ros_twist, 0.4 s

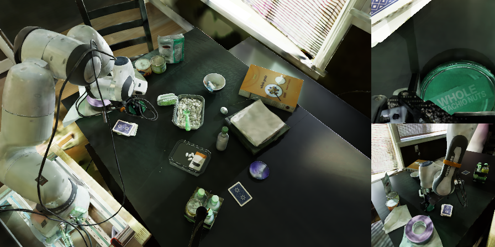R 491 186 3, 0 0 -100, 16 99 0, 84. Camera 82 -510 1086, 40 34 -85, 64 -76 0

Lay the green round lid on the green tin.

twist: {linear: {x: 0.147, y: 0.062, z: 0.146}, angular: {x: 0.04, y: -0.09, z: -0.04}}
gripper: {position: 0.074}
